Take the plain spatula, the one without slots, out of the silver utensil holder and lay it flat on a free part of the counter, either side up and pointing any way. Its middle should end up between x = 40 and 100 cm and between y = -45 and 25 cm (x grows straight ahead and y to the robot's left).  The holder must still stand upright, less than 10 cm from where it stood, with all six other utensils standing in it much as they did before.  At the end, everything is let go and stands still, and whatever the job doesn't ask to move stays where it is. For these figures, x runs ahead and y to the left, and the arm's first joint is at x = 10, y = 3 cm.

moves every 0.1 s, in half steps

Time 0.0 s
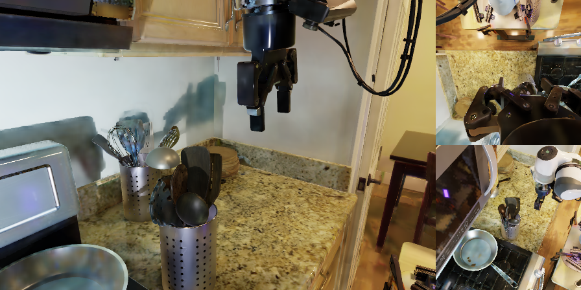C518 R523529367512599510441515421088e628458321

R488506512501498508460
R476510523501496514460
R455518543503492526460
R443524557503488536460
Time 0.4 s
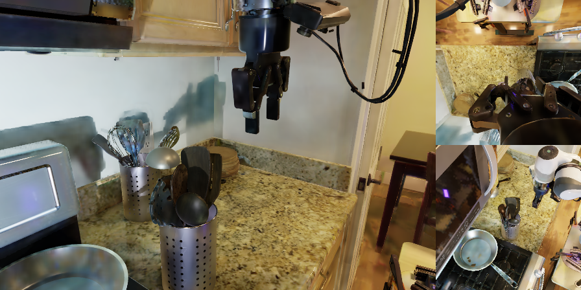C518 R518531371504599512441512420063e628458322

R454522547501488530460
R454522547502486532460
R446522547503486536470
R452518539502488532479
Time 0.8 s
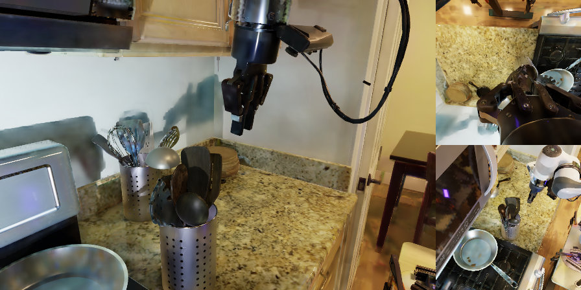C518 R510534379488598514444505417025e628458323

R451520542500486535488
R444522547501484538500
R450518540500486533500
R449522542500486533500
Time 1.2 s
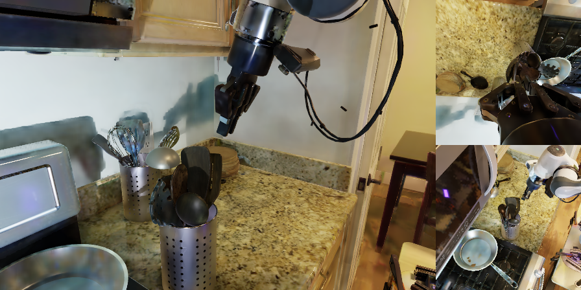C518 R503537387471595514449497414018e628458325

R446520538502488532500
R446520538502488532500
R462516525500490522500
R466512523499490518500
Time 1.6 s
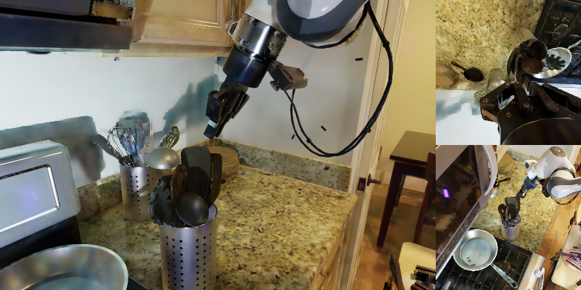C518 R497540393458590514453492412018e626456329

R467506518501492518500
R469504518501492518500
R473506517501492516500
R476506515501492514500
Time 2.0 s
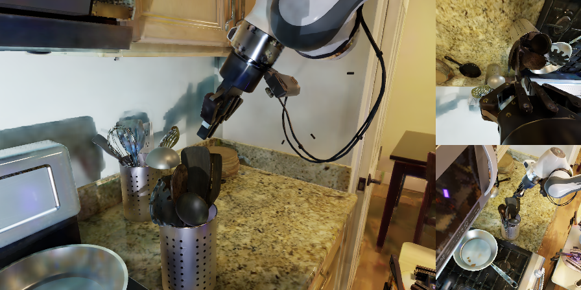C518 R493541395451586513456489411018e624456333

R478506514501494514500
R480504512502494512500
R480504512502494512500
R482502511502494512500
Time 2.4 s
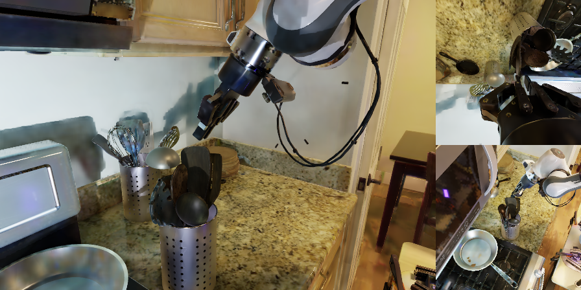C518 R491542397447584512459487410018e622455335

R485502509502496510500
R491500506501496506500
R494498501
R494496501
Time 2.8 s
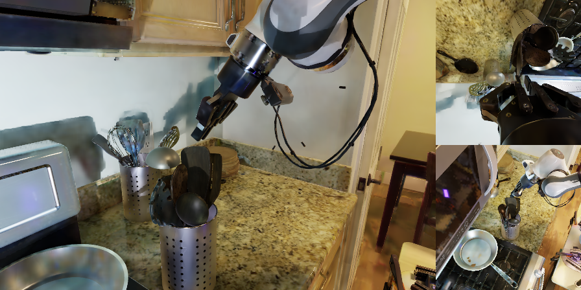C518 R490543398446583512460487409018e621455336

R494496501
R494496501
R496496501
hold
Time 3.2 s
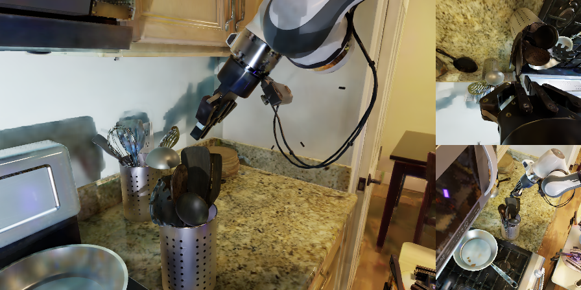C518 R489542398445582512461487409018e622455337

hold
hold
hold
hold
R492518501
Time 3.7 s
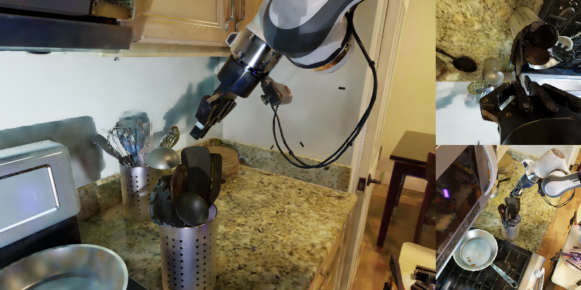C518 R489542398444582512461487409018e621455337

R488530502
R484538503
R484538503
R486532503500502500500
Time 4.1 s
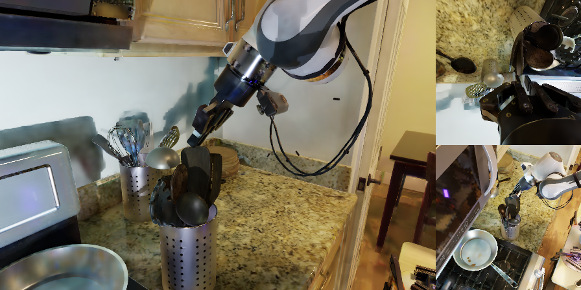C518 R487547398444582512461486409018e618454339

R488526502
R490520502
R490518502
R492516501
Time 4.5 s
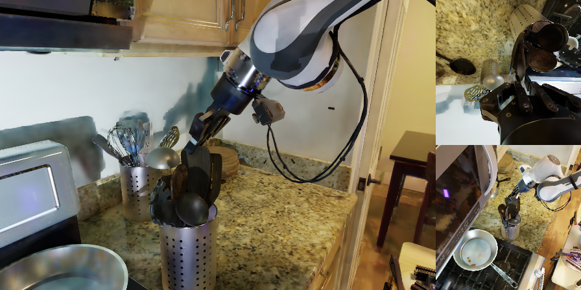C518 R486551399444582512460486409018e615454341

R492512501
R496506503500500500493
R499502504500500500493
R499498504500500500483
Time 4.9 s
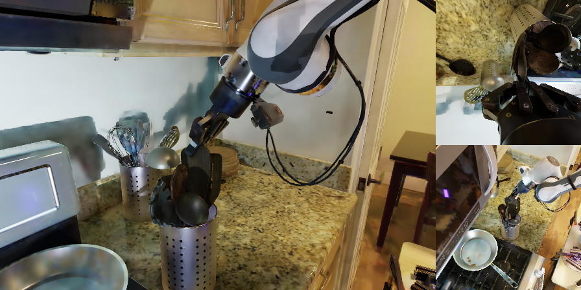C518 R486552399444582512460487409010e613454341

R498498502500500500490
R498498500500500500491
R498498500500500500495
R498498500500500500495
R498498500500500500495
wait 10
R499480506
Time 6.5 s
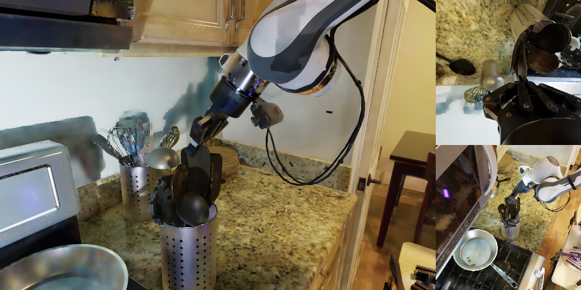C518 R485552399444582513460487409006e613454341

R500460512
R503436518
R510418521
R516396523
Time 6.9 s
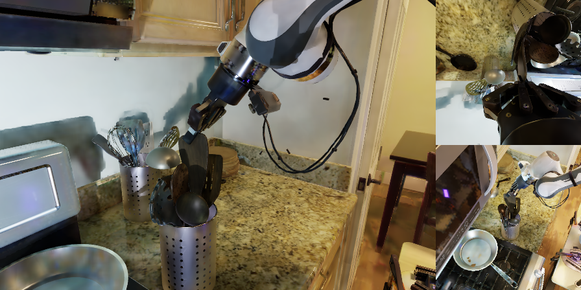C518 R484546402443581513461487409005e614454341

R521382525
R525374526
R527370526
R527370528497504494495
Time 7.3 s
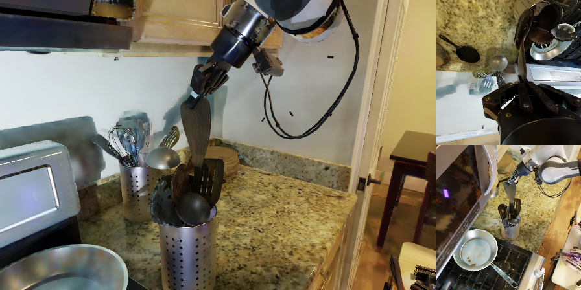C518 R485528407442581513462487409005e620455338

R527372528497504494495
R536374530497504494495
R544376531497504494495
R568384526497504492495
